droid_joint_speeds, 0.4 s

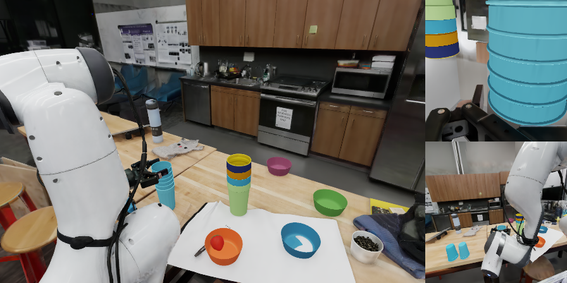R joints 84 13 -15 -144 -83 84 156, 252 -385 201, -48 -87 9, 87 -49 0, 88. Camera -299 156 653, 47 -77 -43, -86 -51 -4

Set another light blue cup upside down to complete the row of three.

[0.00, 0.00, 0.00, 0.00, 0.00, 0.00, 0.01, 0.46]
